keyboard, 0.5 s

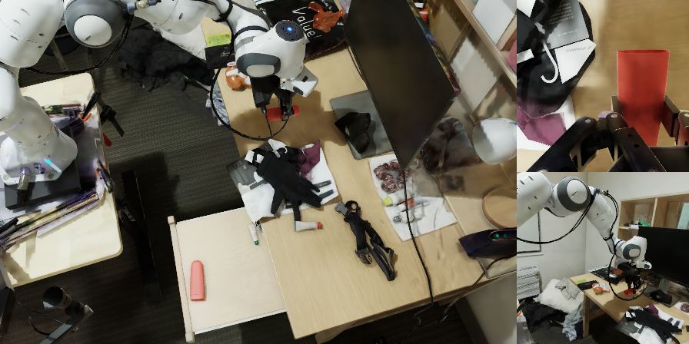R 66 1098 770, -1 100 1, -19 -1 98, 40. Camera 1202, -1 89 45, 100 1 0

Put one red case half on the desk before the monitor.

> d7 f41 w23 q3 x14
